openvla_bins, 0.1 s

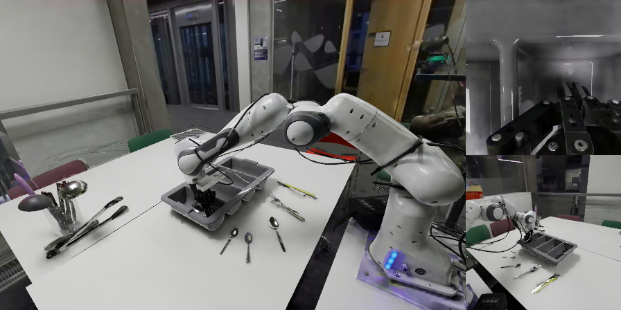R -98 257 976, 31 93 21, -61 37 -70, 8. Camera 689, -6 -91 -42

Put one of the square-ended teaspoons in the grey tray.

128 128 128 128 128 128 1
